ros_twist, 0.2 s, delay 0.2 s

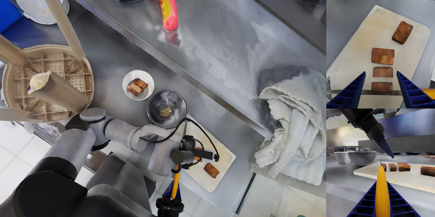R 150 -124 33, 91 37 17, 37 -93 0, 19. L 300 -106 77, 26 -59 -77, -92 -40 0, 65. Camera 213 147 760, 24 -5 -97, 56 -81 18

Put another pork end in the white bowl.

right_twist: {linear: {x: 0.000, y: 0.000, z: 0.000}, angular: {x: 0.00, y: 0.00, z: 0.00}}
right_gripper: {position: 0.000}
left_twist: {linear: {x: -0.001, y: -0.043, z: -0.132}, angular: {x: 0.00, y: -0.01, z: -0.09}}
left_gripper: {position: 0.065}
